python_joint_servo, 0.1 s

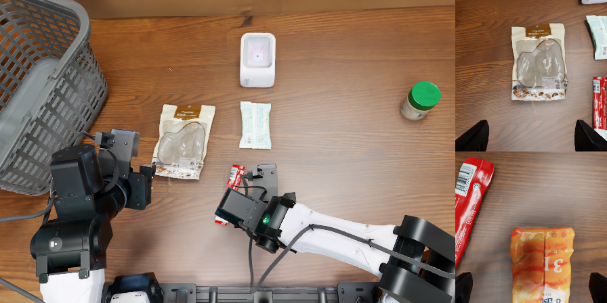R joints 62 96 51 -34 21 57, 203 1 52, 41 1 -91, 3 -100 0, 87. L joints 6 47 53 -56 11 12, 235 242 241, 64 -11 -76, -17 -99 0, 59. Camera 24 34 915, 34 5 -94, 0 -100 -5
right.servo_j([1.083, 1.682, 0.896, -0.597, 0.359, 1.001])
right.gripper.move(0.087)
left.servo_j([0.107, 0.826, 0.921, -0.978, 0.186, 0.203])
left.gripper.move(0.059)

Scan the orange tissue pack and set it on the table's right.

right.servo_j([1.059, 1.708, 0.853, -0.545, 0.357, 0.995])
right.gripper.move(0.088)
left.gripper.move(0.060)
